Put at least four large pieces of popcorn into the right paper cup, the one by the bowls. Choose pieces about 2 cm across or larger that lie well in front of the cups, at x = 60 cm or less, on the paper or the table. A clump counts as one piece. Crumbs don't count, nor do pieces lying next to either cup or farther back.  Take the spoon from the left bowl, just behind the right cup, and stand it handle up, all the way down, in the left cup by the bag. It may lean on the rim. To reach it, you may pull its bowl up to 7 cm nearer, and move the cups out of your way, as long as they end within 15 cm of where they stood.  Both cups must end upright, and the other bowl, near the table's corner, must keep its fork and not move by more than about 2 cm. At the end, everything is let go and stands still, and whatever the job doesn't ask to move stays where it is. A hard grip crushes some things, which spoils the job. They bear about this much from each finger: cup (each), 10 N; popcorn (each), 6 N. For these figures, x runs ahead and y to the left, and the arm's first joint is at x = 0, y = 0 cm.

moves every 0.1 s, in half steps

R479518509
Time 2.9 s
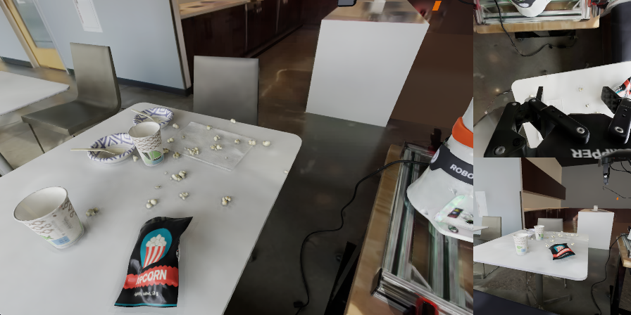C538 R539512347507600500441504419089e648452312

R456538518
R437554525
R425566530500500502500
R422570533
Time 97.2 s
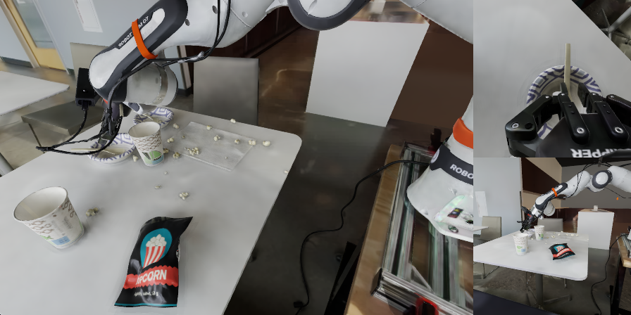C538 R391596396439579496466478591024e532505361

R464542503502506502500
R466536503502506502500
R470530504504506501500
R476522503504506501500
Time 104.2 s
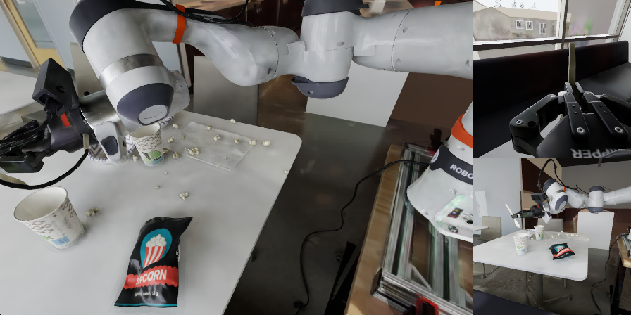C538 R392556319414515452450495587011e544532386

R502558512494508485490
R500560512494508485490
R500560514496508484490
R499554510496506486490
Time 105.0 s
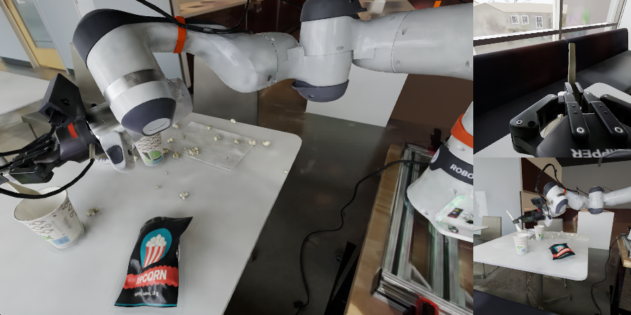C538 R393564320413520454453501588011e544533385

R496496501
R496496501
R498496500
R498494500
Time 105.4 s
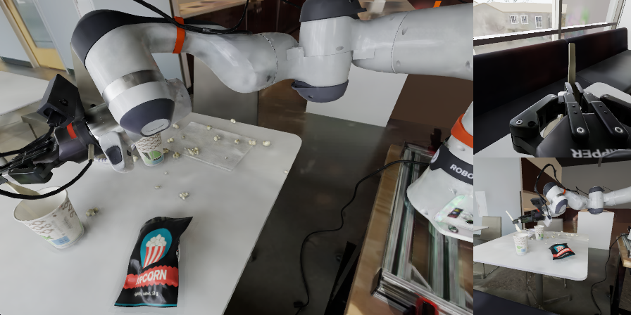C538 R393564320413520454454501589011e544533385

R500494500
R500496500
hold
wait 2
R502524502
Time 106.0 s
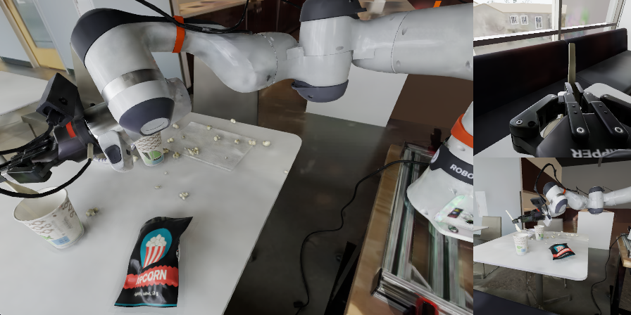C538 R392563320413519455454501589011e544534385

R504546501
R506548499
R513556490
R516552486496494499490
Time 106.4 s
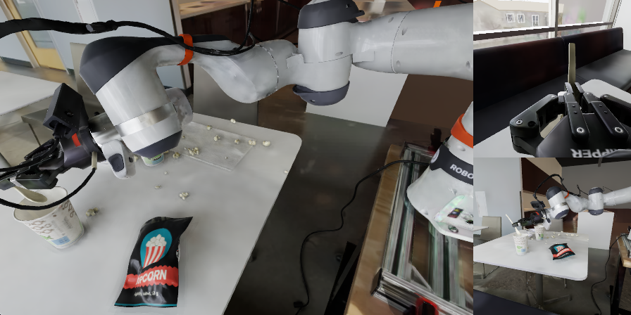C538 R391569322412520457456499590011e544535384

R516546488496494499490
R518544487496494499490
R518538487496494499490
R516536488496494499490
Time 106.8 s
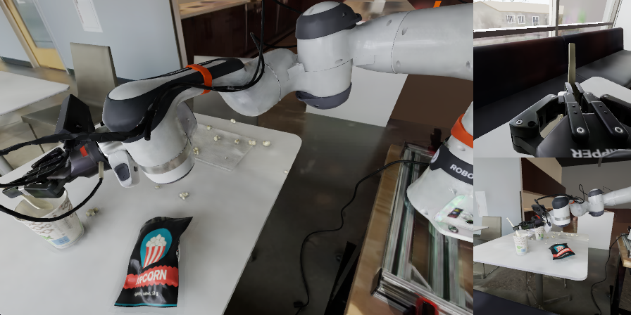C538 R393574322412519457455498590011e544538384

R513532492495494497490
R510532497497496496490
R506532497497496496490
R506534497497496496490
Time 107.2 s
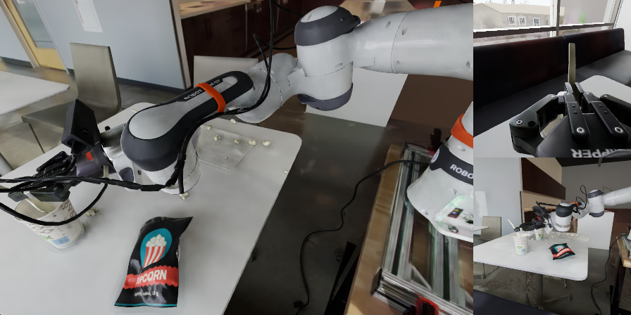C538 R394575322412518456455499589011e545539384

R505536495497496494490
R505534495499496494490
R503528494499496494490
R501522494499496496490
